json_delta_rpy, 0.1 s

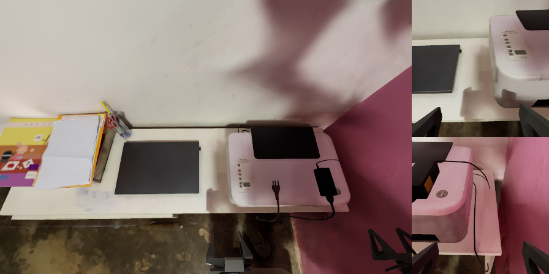R 446 -255 192, 92 1 -40, 1 -100 -1, 83. L 448 238 201, 93 -1 -37, -2 -100 -1, 77. Camera 493 300 804, 43 -1 -90, -2 -100 0

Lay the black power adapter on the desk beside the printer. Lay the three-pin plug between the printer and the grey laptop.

{"right": {"position": {"x": 10.3, "y": 9.6, "z": 4.9}, "rotation": {"roll": 0.2, "pitch": 0.4, "yaw": 0.1}, "grip": 0.84}, "left": {"position": {"x": 9.7, "y": -15.9, "z": 1.3}, "rotation": {"roll": 0.2, "pitch": 1.0, "yaw": -0.5}, "grip": 0.69}}
